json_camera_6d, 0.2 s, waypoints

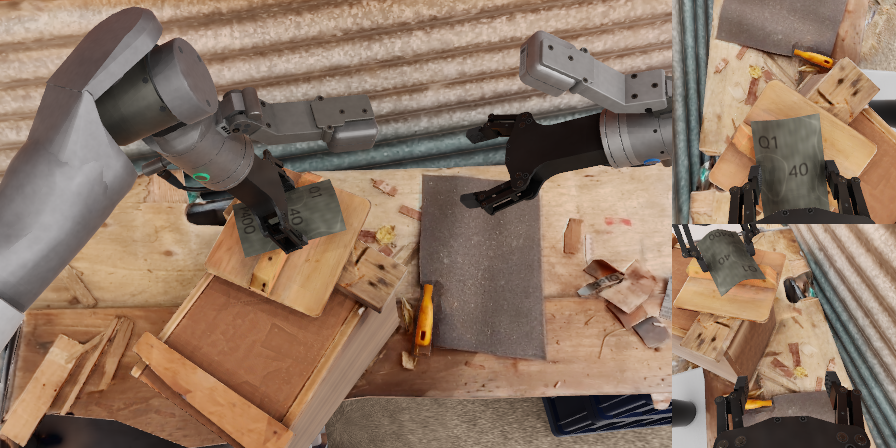R 147 -61 689, -76 15 63, 16 -90 40, 72. L -48 -13 692, 34 31 89, 23 89 -40, 61. Camera 912, 0 -41 -91
{"right": {"position": [0.147, -0.061, 0.689], "rotation": [-0.628, -0.411, -0.660, 0.164, -0.900, 0.405], "gripper": 0.072}, "left": {"position": [-0.048, -0.013, 0.692], "rotation": [0.911, -0.341, -0.230, 0.230, 0.886, -0.403], "gripper": 0.061}}

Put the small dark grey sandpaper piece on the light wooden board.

{"right": {"position": [0.146, -0.061, 0.689], "rotation": [-0.629, -0.411, -0.660, 0.156, -0.899, 0.410], "gripper": 0.072}, "left": {"position": [-0.050, -0.010, 0.698], "rotation": [0.914, -0.337, -0.225, 0.228, 0.887, -0.402], "gripper": 0.059}}
